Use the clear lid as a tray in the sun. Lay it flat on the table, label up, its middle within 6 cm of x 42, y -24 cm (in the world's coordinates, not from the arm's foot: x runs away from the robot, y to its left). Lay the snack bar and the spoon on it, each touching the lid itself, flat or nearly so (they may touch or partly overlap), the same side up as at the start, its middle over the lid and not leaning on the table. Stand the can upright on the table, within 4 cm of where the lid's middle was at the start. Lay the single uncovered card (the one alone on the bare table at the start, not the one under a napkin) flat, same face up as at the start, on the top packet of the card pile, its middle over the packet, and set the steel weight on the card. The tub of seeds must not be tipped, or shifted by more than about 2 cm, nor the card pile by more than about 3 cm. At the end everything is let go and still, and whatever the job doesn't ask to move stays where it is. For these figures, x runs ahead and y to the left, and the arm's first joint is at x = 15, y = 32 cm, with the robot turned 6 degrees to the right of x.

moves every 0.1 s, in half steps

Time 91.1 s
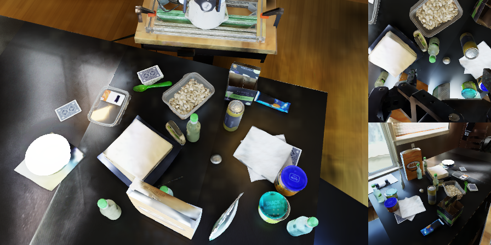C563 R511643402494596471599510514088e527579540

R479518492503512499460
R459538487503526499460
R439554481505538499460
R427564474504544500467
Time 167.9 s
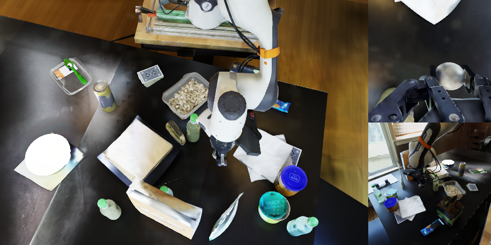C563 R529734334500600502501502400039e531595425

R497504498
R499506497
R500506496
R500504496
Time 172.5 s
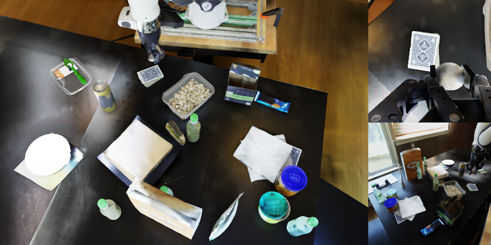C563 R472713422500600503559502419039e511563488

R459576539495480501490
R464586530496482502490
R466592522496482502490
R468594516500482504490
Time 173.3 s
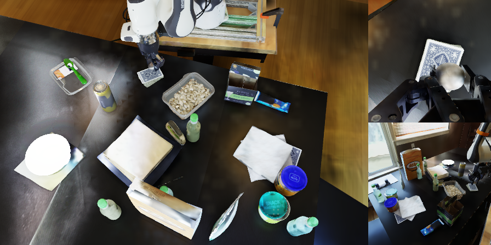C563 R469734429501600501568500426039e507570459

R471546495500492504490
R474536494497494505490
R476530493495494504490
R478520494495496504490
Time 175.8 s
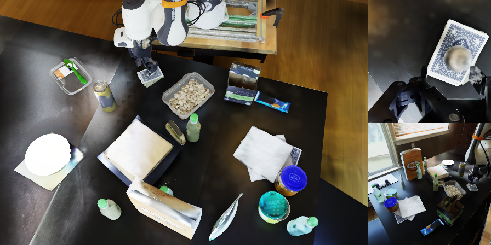C563 R459737428495600502576505435062e503574454

R559368498498476492500e548418711
R587366502496470491500e530432754
R600362503498466492500e531454773
R624368494497462494500e533474765
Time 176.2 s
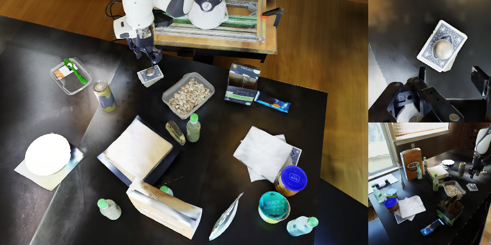C563 R465720425496600503587505450065e509565478

R605402494495474493500
R613414492494474494500
R610438495498472496500
R612450491501470498500
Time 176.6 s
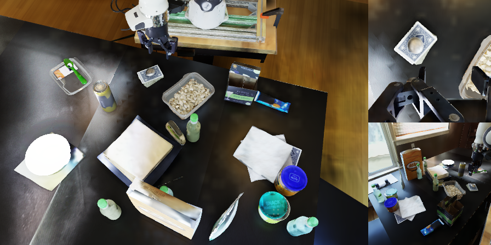C563 R479707422499600499594500465065e512564501

R610458490502470501500
R607468491503472502500
R606474493503472502500
R604478493503474502500
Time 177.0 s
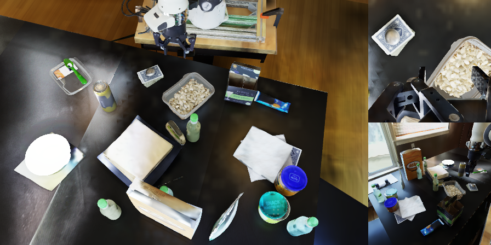C563 R494703417499600499598501482065e513565508

R605484494503474499500
R606486493503476499500
R606490493503476499500
R606494493504474500500
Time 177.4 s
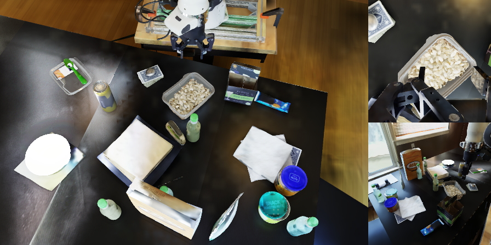C563 R508701413499600497600501498065e511565508

R604496493504474500500
R600498491504474500500
R598500488506474501500
R595500484506474501500
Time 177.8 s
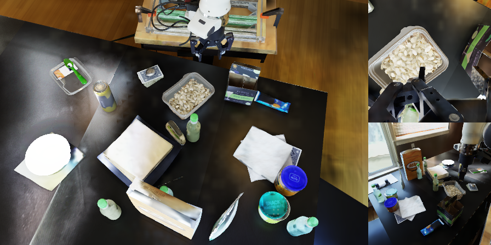C563 R523700411500600497599500513065e510565505

R594502478505472503500
R592504477505470503500
R591506475505470503500
R592506473503470502500
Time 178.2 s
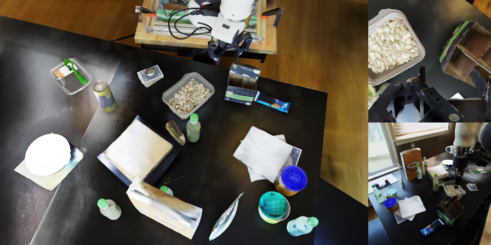C563 R537699407500600498596500528065e511564498

R592508470503470502500
R593508471503468502500
R592510470503468502500
R592512470502470504500
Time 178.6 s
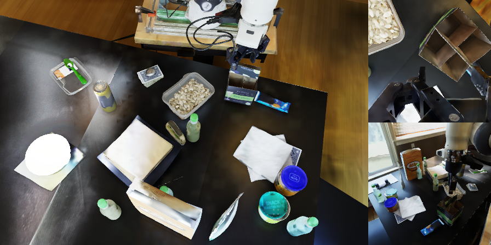C563 R551699403501600498590500544065e515563490

R593514468502470504500
R593516471502470504500
R594520469502468504500
R593524468502468504500
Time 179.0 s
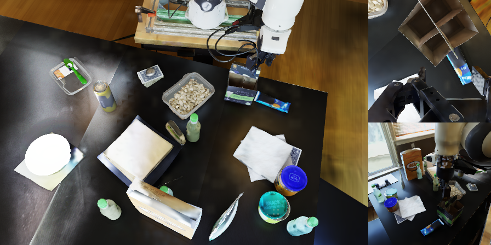C563 R565700399500600498582501558065e522563482

R591526467502470504500
R588534468502470504500
R588542468501470503500
R585546469501470503500
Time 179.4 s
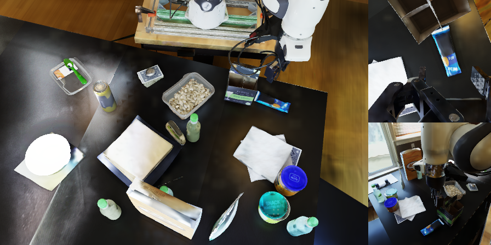C563 R577703396500600498573501569065e530564474

R579558472501468503500
R573568473502468504500
R564570477502470504500
R546556481501480503500
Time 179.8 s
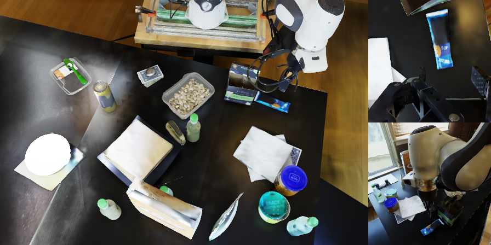C563 R589713392500600499559501581065e542569464

R532554484502482501500
R520548489500484500500
R514544492500486500500
R510538494499488502500
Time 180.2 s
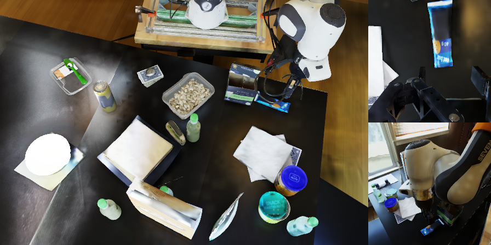C563 R592719391500600499553501585065e547572459

R507532495499490502500
R506526494500492500500
R505522496500492500500
R503520495500494500500
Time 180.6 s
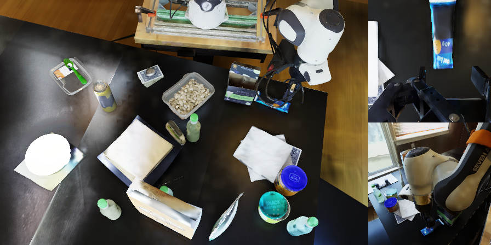C563 R593724390500600499549501587065e550574457

R503518495500494500500
R502518497502494501500
R502512497
R502508497
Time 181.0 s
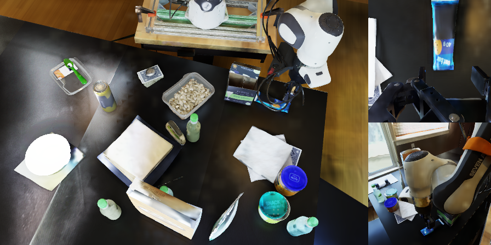C563 R594726390500600499546501589065e551576455

R501502498
R499500497
hold
hold
hold
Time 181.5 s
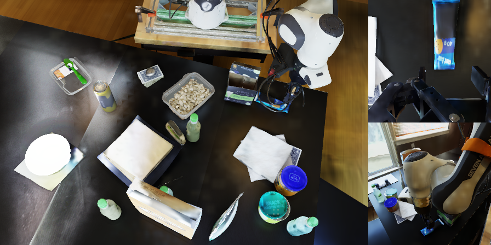C563 R594727390500600499545501589065e551576454

hold
hold
hold
R502526504
R504550505
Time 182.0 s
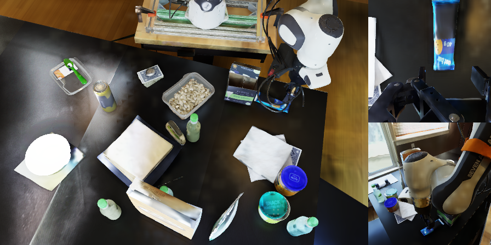C563 R594728390500600500545500589065e552577453

R509572505
R511586502
R510592499
R509592496
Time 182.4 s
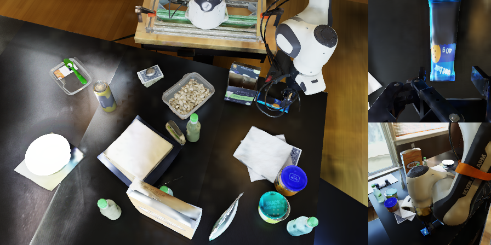C563 R594739392499600500545500589065e557583448

R507576492
R507558492
R505534491
R505514491
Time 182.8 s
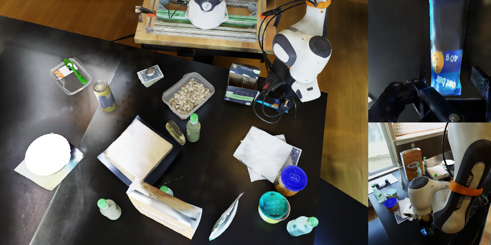C563 R595748392499600501545500589065e560589443

R504502493
R505498496
R504496498
R503498499
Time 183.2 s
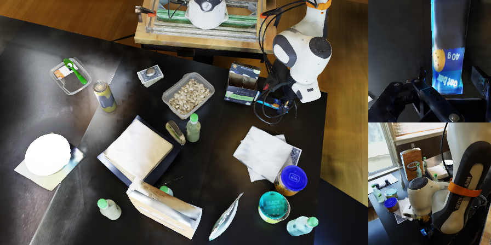C563 R595748391499600500545500589065e561589443

R501498498498500499460
R500498500498500499460
R499498502498500499460
R499500502498500499460
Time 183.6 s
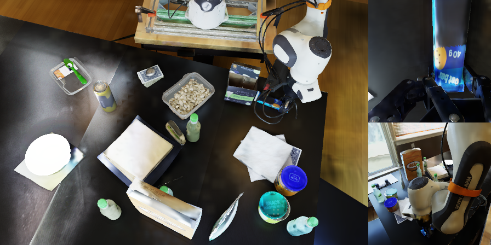C563 R596748390500600499545501589039e561589443

R498500503500498500460
R497500505500498500465
R497500505500498500465
R495500504500500500465
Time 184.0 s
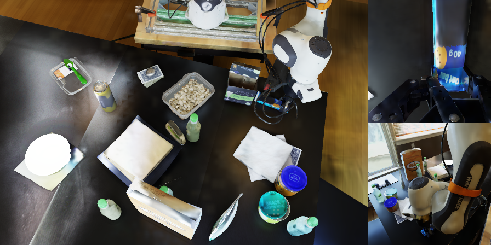C563 R596748390500600499545501589035e561589443

R495486504
R495470504
R495430504
R498392503
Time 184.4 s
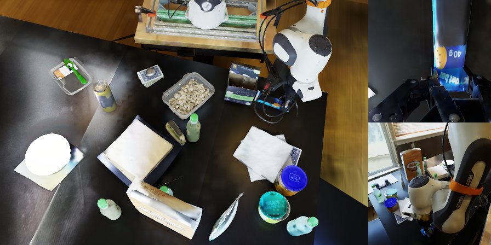C563 R596745390501600498545501589035e559587444

R495356504
R490334508
R487370511
R481414512
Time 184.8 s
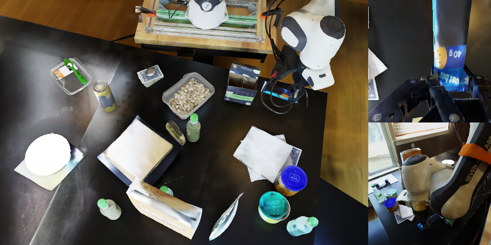C563 R598727390503600499545500589035e552577453

R477458512500498507490
R479486508502498508490
R482494503502500508490
R489494498500502507490
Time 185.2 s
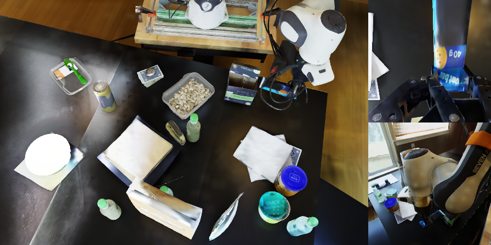C563 R596724391501600500544500590035e550575455

R497492498
R504490498
R507492500
R506494497
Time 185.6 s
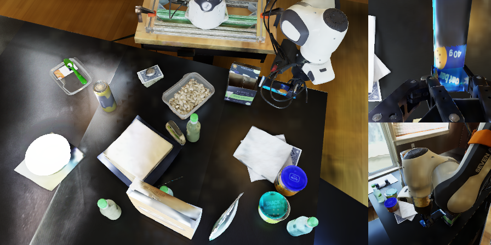C563 R595723391499600499545501589035e550575456

R503498495
R500500496
R500502496
hold
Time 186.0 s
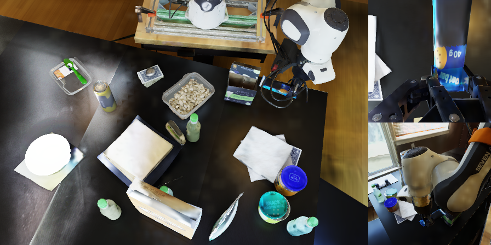C563 R595723391499600499545501589035e549574456

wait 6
R501460498
R501414498501502498490
R493374500499506497490
R479346504499506497490
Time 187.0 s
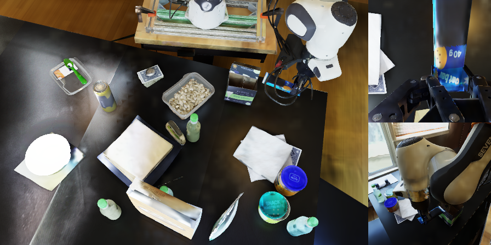C563 R596714390499600500546501589035e546572460

R448370514498506499490
R422404519498506499490
R407442524498506499490
R397474530
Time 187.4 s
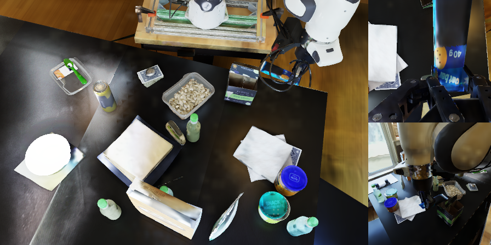C563 R587699389498600499550502587035e536566470

R393488532499504497490
R393494532
R394494531
R398494528499498495490
